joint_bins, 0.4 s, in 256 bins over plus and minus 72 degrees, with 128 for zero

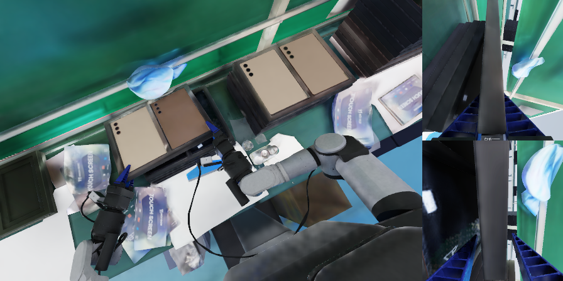R joints -51 -26 86 -98 37 79 -75, 463 1 159, 94 21 -27, 28 1 96, 56. L joints -2 64 -24 -78 3 -38 -58, 438 337 164, 83 -51 -24, 28 1 96, 25. Camera 267 81 866, 19 -9 -98, -42 -91 0

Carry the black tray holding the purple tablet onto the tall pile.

127 135 128 135 128 127 128 138 128 128 128 128 128 128 128 0
